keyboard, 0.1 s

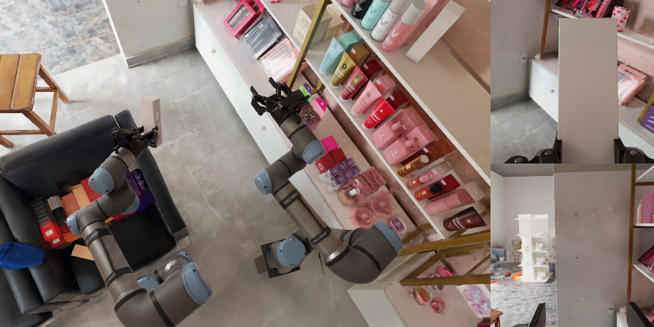R 157 839 654, -55 0 84, 84 0 55, 77. L -239 1051 573, 33 36 87, 94 -22 -26, 46. Camera 1520, 11 92 39, 99 -12 0

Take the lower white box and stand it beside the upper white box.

R> a16 f8 w1 q3 x1 L> d21 r11 w14 i3 e2 x40
